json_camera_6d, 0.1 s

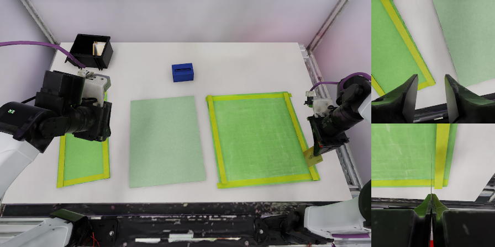R 405 85 658, -1 46 89, 100 -8 5, 1. L -236 18 594, 11 -5 99, 97 22 -10, 35. Camera 709, 1 -45 -89
{"right": {"position": [0.405, 0.085, 0.658], "rotation": [-0.088, -0.886, 0.455, 0.996, -0.076, 0.045], "gripper": 0.001}, "left": {"position": [-0.236, 0.018, 0.594], "rotation": [0.210, -0.975, -0.077, 0.971, 0.217, -0.099], "gripper": 0.035}}

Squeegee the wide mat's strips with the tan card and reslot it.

{"right": {"position": [0.406, 0.087, 0.665], "rotation": [-0.090, -0.885, 0.458, 0.996, -0.078, 0.045], "gripper": 0.000}, "left": {"position": [-0.236, 0.018, 0.594], "rotation": [0.211, -0.975, -0.076, 0.971, 0.218, -0.100], "gripper": 0.036}}
